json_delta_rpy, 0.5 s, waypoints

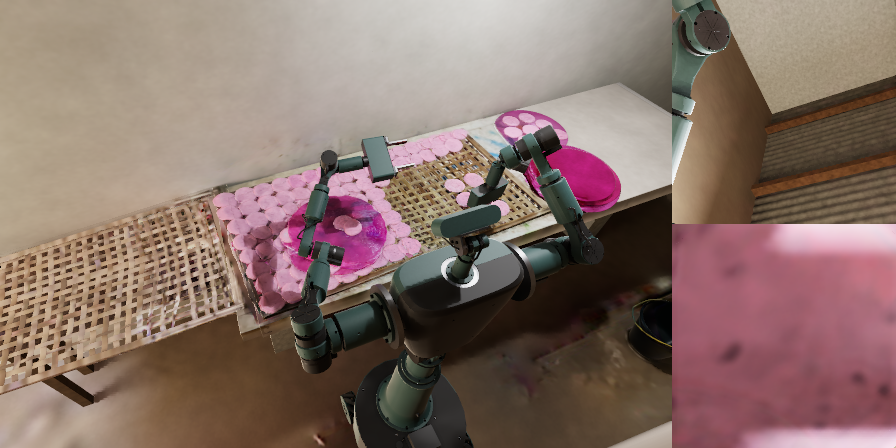R 379 -426 32, 0 1 -100, 17 -98 -1, 65. L 516 -133 309, -14 -99 5, 92 -10 39, 82. Camera -396 481 1182, 61 -23 -76, -36 -93 0

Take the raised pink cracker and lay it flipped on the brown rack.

{"right": {"position": {"x": -0.4, "y": 0.0, "z": -2.4}, "rotation": {"roll": 0.1, "pitch": 0.1, "yaw": 0.0}, "grip": 0.74}, "left": {"position": {"x": -68.3, "y": 12.9, "z": -91.3}, "rotation": {"roll": 29.2, "pitch": -11.5, "yaw": -15.6}}}
